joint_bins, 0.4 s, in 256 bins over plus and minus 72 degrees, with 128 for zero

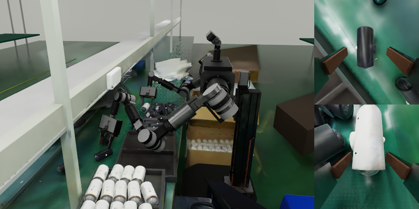R joints 138 -58 -98 -69 69 110 -74, 531 -421 30, 5 59 -81, 100 -9 0, 65. L joints -139 -81 144 -87 -20 117 -104, 630 393 83, 22 34 -91, 84 -55 0, 74. Camera 125 1768 854, 13 -93 -34, -99 -14 0

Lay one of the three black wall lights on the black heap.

131 129 129 126 129 131 131 222 131 129 128 129 130 124 128 255
